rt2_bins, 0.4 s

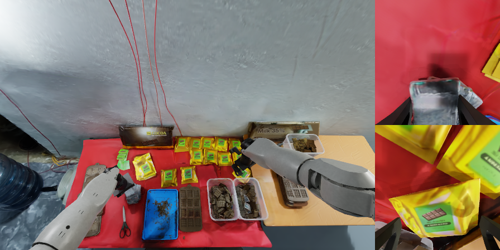R 525 -275 36, -18 -5 -98, 55 -83 -5, 86. L 427 341 39, 5 -6 -100, 58 -81 8, 49. Base. Camera 160 58 1018, 56 -3 -83, -1 -100 2

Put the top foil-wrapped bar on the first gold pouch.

0 126 129 125 128 129 128 11 119 118 138 125 133 124 151 128 128 128
